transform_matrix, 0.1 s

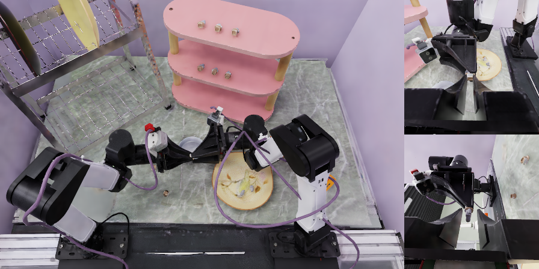R 232 10 143, -11 99 0, 0 0 -100, 31. L 228 32 150, 10 -99 -1, -99 -10 2, 13. Camera -174 7 947, 51 -2 -86, -1 -100 1
right matrix: 0.994 0.004 -0.112 0.232 0.112 -0.003 0.994 0.010 0.004 -1.000 -0.003 0.143; gripper: 0.031
left matrix: 0.017 -0.995 0.103 0.228 -0.004 -0.103 -0.995 0.032 1.000 0.016 -0.006 0.150; gripper: 0.013

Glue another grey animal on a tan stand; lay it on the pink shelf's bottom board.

right matrix: 0.995 -0.003 -0.099 0.236 0.099 0.000 0.995 0.003 -0.003 -1.000 0.000 0.144; gripper: 0.032
left matrix: 0.010 -0.994 0.111 0.229 -0.001 -0.111 -0.994 0.032 1.000 0.010 -0.002 0.152; gripper: 0.007
